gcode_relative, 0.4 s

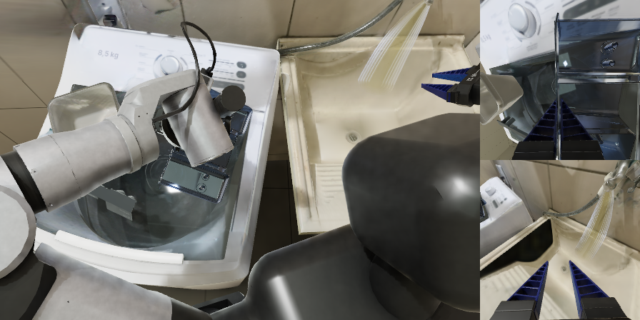R 344 -418 409, 76 31 -57, 38 -92 0, 44. L 419 177 375, 48 6 -88, -53 -77 -34, 8. Camera 65 175 988, 37 -15 -92, -34 -94 2

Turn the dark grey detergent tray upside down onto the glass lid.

T1 G91 G1 X-0.4 Y6.3 Z5.3 A2.8 B1.1 C1.9 S42.0
T2 G91 G1 X-1.6 Y0.5 Z12.0 A0.0 B0.1 C-0.1 S0.0
